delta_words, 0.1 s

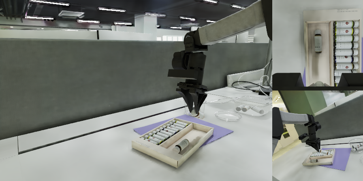R 209 211 614, -19 95 -23, -72 2 70, 18. Camera 330, -1 21 98, 100 3 0

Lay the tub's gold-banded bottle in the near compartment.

R left 3 down 11 away 4 ccw 1 close 14
